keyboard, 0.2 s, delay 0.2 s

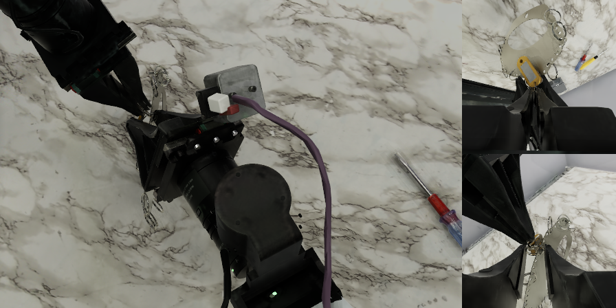R -80 574 275, -53 5 85, 81 34 48, 23. L -95 550 290, 34 94 1, 78 -29 55, 2. Camera 755, 0 92 38, 100 0 0

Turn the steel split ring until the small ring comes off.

R> d1 s1 x11 L> x2
